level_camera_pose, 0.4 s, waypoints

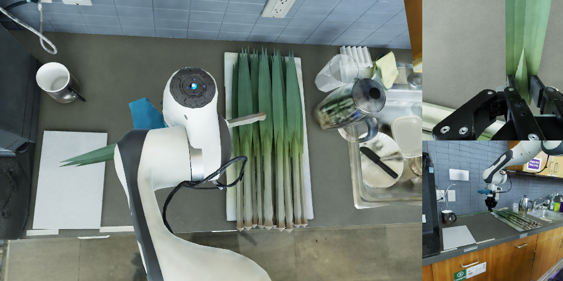R 25 748 150, -1 100 -1, -27 1 96, 23. Camera 998, 14 97 18, 99 -14 0
R506687287499600499473501596023

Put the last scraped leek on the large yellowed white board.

R521685285500600501527499596000
